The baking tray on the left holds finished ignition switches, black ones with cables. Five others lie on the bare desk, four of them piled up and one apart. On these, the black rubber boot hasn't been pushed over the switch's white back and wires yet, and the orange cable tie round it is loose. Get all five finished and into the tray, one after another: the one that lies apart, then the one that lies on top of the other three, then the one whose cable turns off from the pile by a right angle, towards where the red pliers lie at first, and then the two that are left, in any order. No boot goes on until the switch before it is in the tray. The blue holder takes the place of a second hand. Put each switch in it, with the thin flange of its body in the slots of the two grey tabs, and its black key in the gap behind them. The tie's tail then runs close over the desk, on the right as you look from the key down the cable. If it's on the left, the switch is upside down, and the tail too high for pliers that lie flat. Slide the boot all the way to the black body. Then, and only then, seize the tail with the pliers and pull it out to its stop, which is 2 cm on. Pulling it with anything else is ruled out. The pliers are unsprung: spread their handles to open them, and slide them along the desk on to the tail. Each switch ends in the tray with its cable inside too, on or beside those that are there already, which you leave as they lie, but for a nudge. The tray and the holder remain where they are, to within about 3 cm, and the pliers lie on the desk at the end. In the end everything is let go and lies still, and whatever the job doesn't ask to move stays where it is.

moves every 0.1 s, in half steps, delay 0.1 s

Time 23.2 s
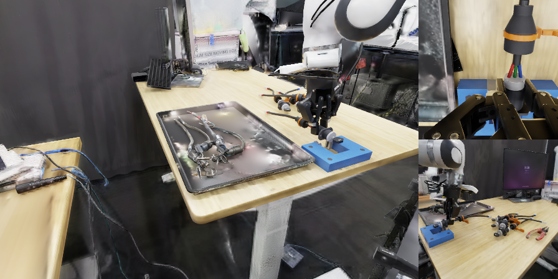C528 R578572399509598484592498539027e647433353

hold
hold
hold
hold
R503504501
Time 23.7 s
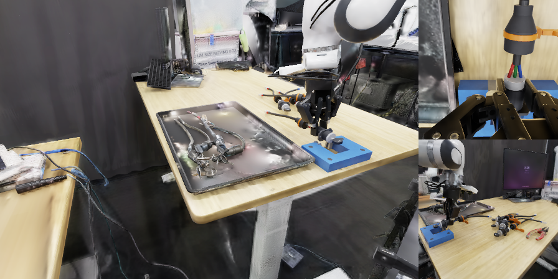C528 R578572399509598484592497538027e646434354

R503510501
R502514499
R499516498
R499518498
R497520499
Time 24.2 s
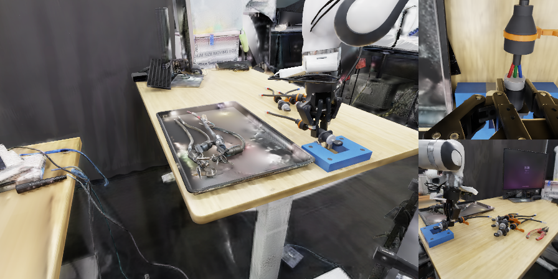C528 R578574399510598485592496538027e646434354

R497516499
R497518497
R496518500
R496516500
R496516500
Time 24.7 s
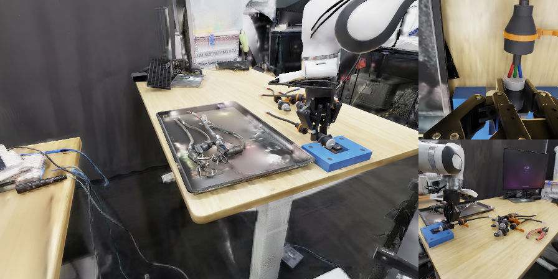C528 R579577399510598485592496538027e646435356

R496518501
R496516501e511516517
R496510501
R496506500
R496504501
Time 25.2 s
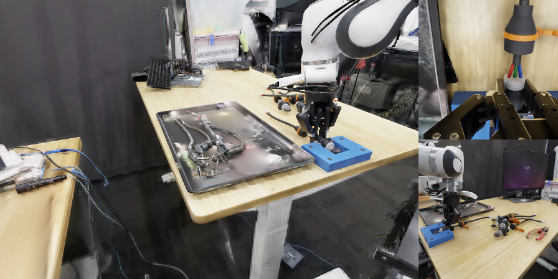C528 R579579399510598486592496538027e646437358

R496502501
R496502501
R496502501
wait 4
R499502498498502501514
R499502498498502501513
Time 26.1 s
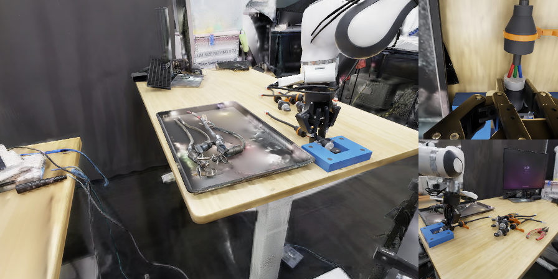C528 R578579399510598486592497538027e646437358

R499502498498502501513
R500502500498500501505
hold
R503498503
R505496502
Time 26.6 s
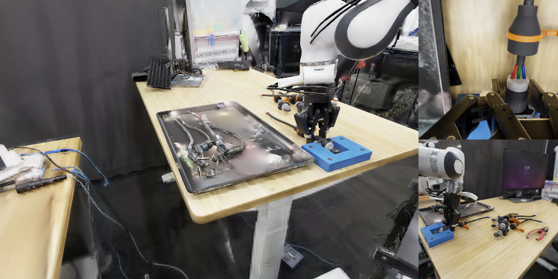C528 R577580399509598485593498538040e647438359

R504496500
R504496499
R503496497
R501496497
R500470504
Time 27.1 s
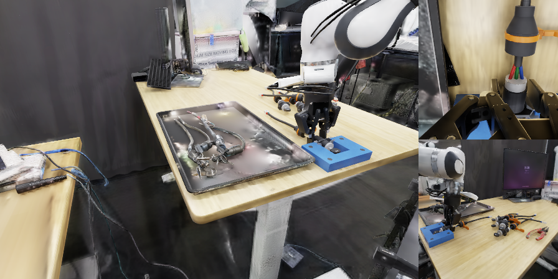C528 R578580399509598485593497537040e647438359

R496444512
R488442541506500504500
R480452565512500508500
R481468563514498508500
R474484568512498508492
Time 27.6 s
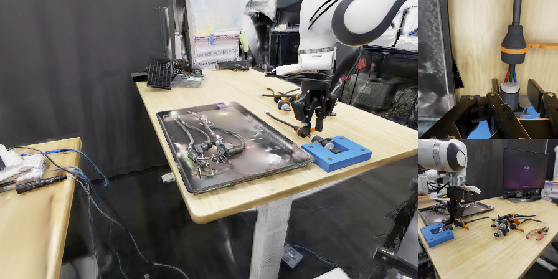C528 R576573405507599488593498537040e648437358

R468492574510498509492
R461500583509496507495
R456510587507496508500
R460528569503496507500
R466542551500496506500
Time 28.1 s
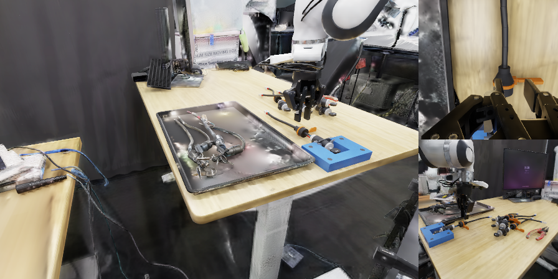C528 R572570419504600495593498536032e647439360

R477556530
R483562517
R488550502499498503490
R490536495501498502490
R492522486503500503493
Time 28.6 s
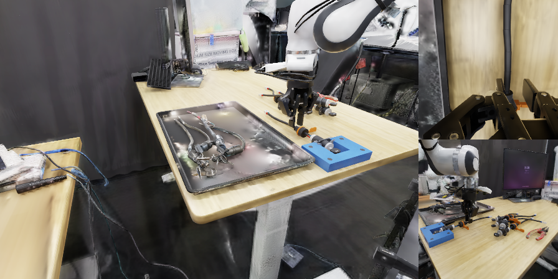C528 R570577422503600494593499538025e646445366

R498512479
R506510466
R514508454
R522504446
R527498442
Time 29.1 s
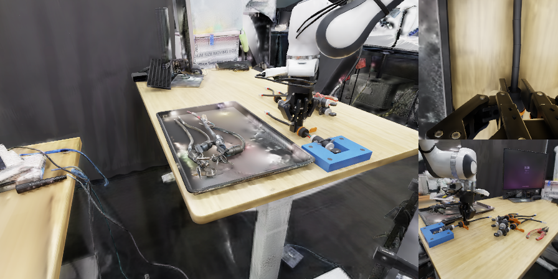C528 R570580419502600493592501538021e646445366

R530498433
R532500421
R533502419
R534502421
R533504423
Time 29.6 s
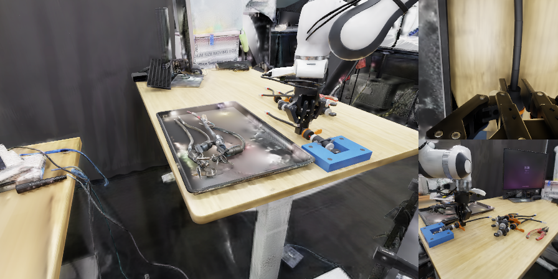C528 R572579413501600495592501538022e648442363

R533504423
R527504436
R523502448
R522504451
R522508451496502495500
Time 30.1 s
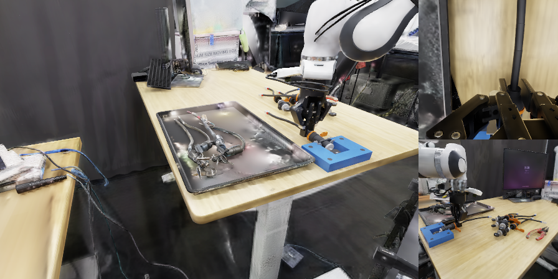C528 R574578409500600496592501539022e648439359

R512510474496502495500
R501510497496502495500
R501510497496502495500
R501508497496502495500
R501500497497502497522
R499492496497502499522
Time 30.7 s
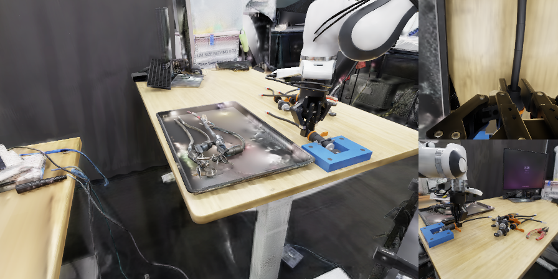C528 R575578409501600496592500539023e648438359

R498466494497502497519
R498442490495502498510
R510418475485500493500
R522408462476498488500
R522430468481498490500
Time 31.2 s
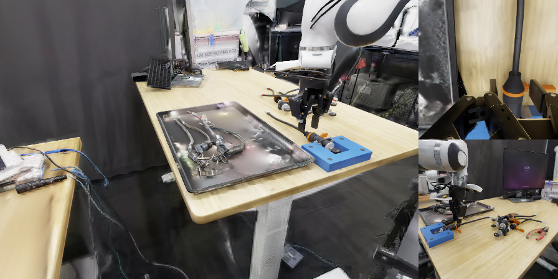C528 R574571407503599490593501537044e649437357

R514458482489498494500
R508484488
R507496491
R504496494
R502496495
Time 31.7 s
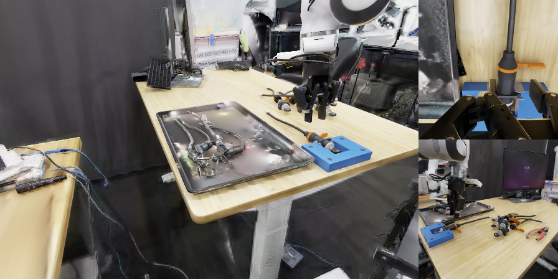C528 R576565404507599484593499537044e649434353

R503496497
R506498500
R506500500
R504502500
R504502499
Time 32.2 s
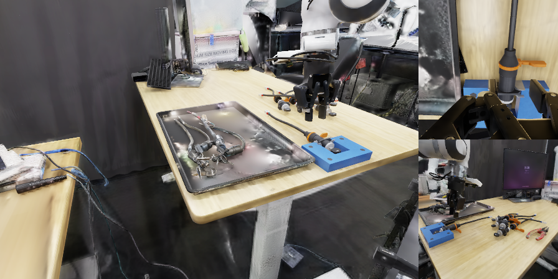C528 R576564404507598483593500538044e649433352

R501504497
R501504497
R499504498
hold
R496500500
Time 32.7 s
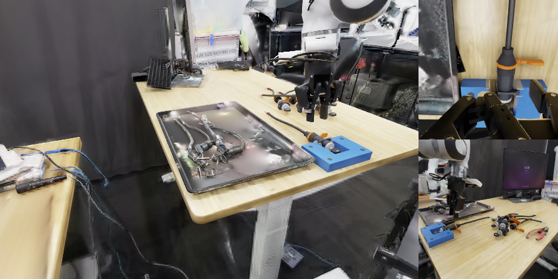C528 R577564404507598483593500537044e649433352

R496500501
R496500501
R496500501
R496500501
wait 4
R508500521501484502540
R519502538501466504540
R527502554503452503540
R529502564501446504532e557546542
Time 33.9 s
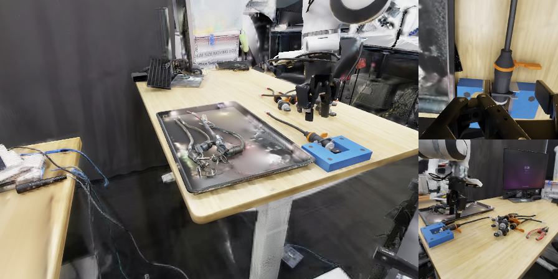C528 R578564406508599485589500546061e650433353

R529502564500444504523e593578563
R526504563496446506514
R522506562493446509505
R517506566492448514500e735946633
R507506568497464514500e689986614
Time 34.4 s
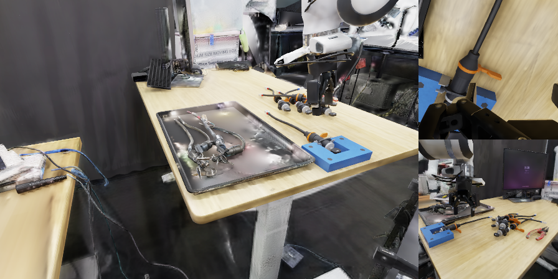C528 R586564415520598493565492576088e661445360

R494508558497480520500e644936584
R488512547494494524500e601876558
R485520534491506527500e568808532
R482528515485512529500
R488528507486512525500
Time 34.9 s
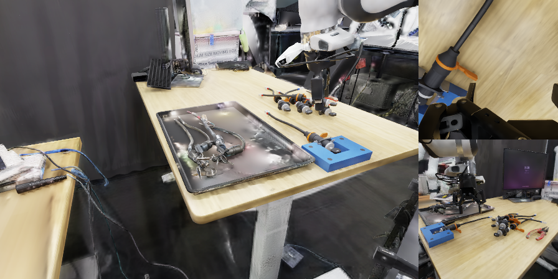C528 R587562422522598499550489586088e680484373

R500512511491510516500
R511494517497510510500
R517486521500508504500
R520486524501508504500
R518494519501506502500
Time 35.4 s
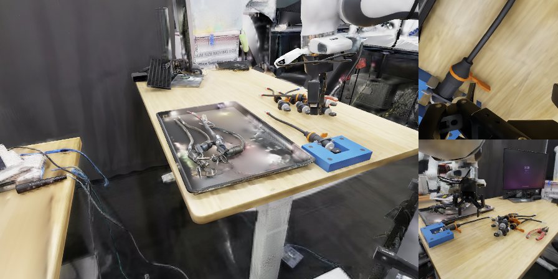C528 R585565421514599494553498585088e682500374

R511502511
R503506503
R497504499
hold
hold
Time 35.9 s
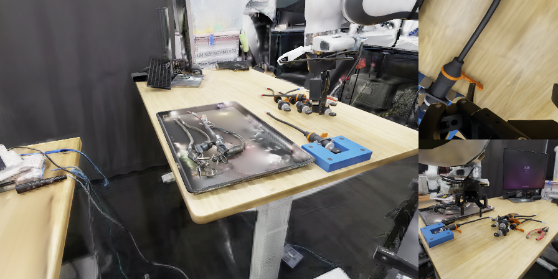C528 R587565423513599493556498583088e683502373

hold
hold
hold
hold
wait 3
R503500503
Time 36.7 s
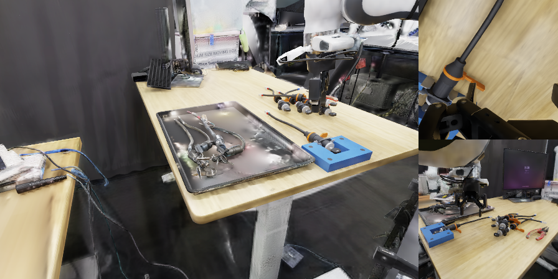C528 R586565423513599493555498583088e683502373

R503500503
R503486503502516499500
R503474503503534501500
R503462503503550501500e509432495
R504458499501560502500e510412492
R508462503501566502500
R513466512502568499500
R517478521503570501500e509414484
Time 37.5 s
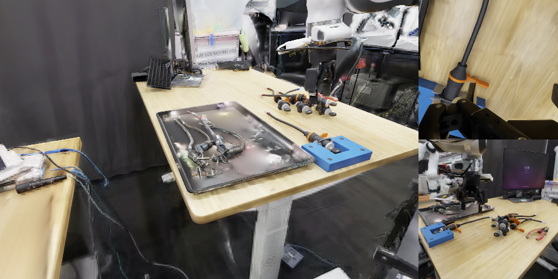C528 R586558424511599492573498568088e683495373

R515488528501570504500e509422484
R522496534503572501500
R526502539502572499500
R524504540503572501500
R519506540501570502500e502460489
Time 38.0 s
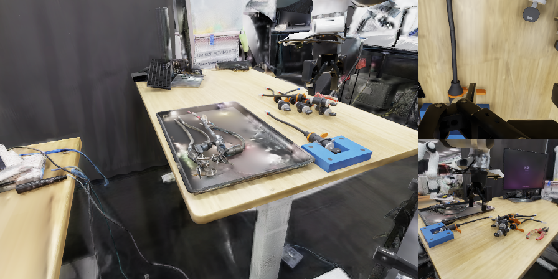C528 R590555430508599491593496537088e684486371

R519506538501570504500e503464490
R519506540501570504500
R522504541501572502500
R521504539501572502500
R519506540501572504500
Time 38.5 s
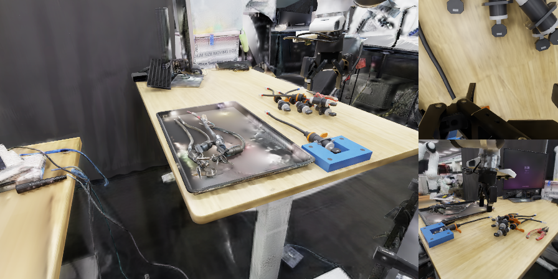C528 R594555438504599491600496502088e684483370

R519506540501570504500
R519508540501570504500e499472492
R519508540500570504500e499470492
R522506541501572504500
R523504543501572502500
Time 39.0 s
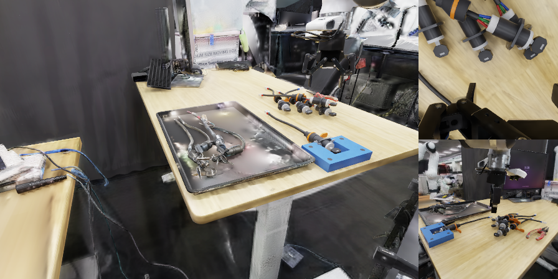C528 R598556446500600492594497466088e684481370

R522504541501572502500
R522506541501570502500
R520508542501570504500
R520510542501570504500
R518510540499572503500e489474500
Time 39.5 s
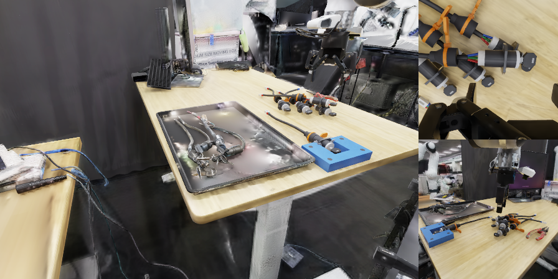C528 R602555454497600495576499435088e684479370

R519510540499572503500e485470501
R521508543498572501500
R522506545499570498500
R520506546499570498500
R518508547499570498500
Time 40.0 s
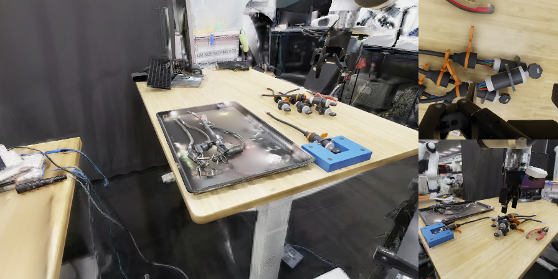C528 R607555462495600497548499412088e682477370

R517512545497572499500
R518512547497572499500
R518512547498572501500e470480511
R520512546498572501500e468480512
R522512545499570498500
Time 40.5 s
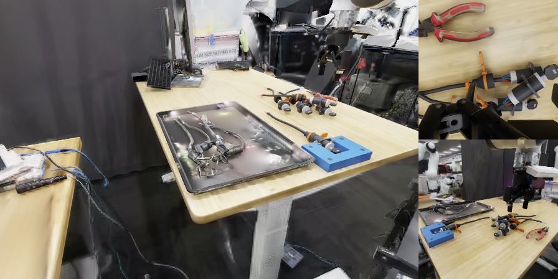C528 R610555470495600499513499401088e679476372

R524510546499570496500
R522512545499572498500
R522514545497572499500
R523516545497572499500
R523518545497572499500
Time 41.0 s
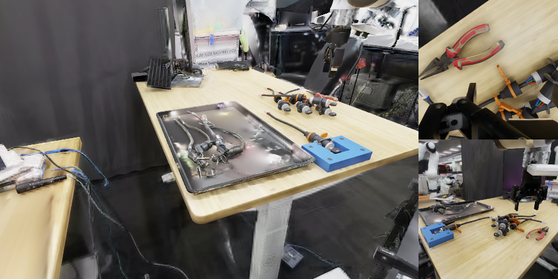C528 R614554478497600501477500403088e674474374

R523518545497570499500
R523520545498570501500
R522522541498570501500e460498518
R521526539497572499500e460500518
R522530534497572499500
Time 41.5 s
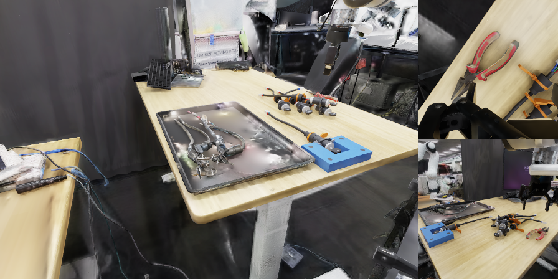C528 R618554486498600502444500417088e669475376

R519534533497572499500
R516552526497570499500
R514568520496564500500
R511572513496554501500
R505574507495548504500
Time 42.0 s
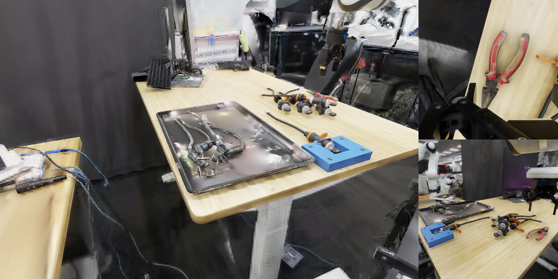C528 R622556492501600503420503441088e664475379

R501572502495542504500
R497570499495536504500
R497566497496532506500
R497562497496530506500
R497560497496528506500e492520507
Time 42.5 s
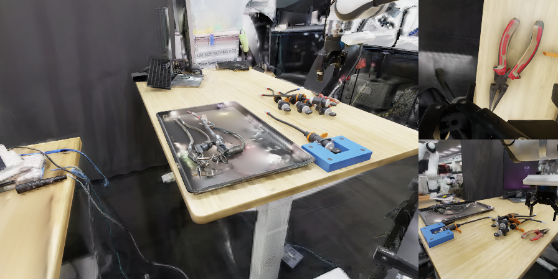C528 R622562493502600502411503454088e663478380

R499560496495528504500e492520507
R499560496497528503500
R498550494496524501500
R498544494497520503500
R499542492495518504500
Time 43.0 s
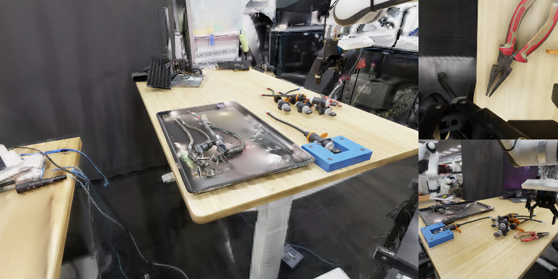C528 R622566493502600502408502460088e662479380

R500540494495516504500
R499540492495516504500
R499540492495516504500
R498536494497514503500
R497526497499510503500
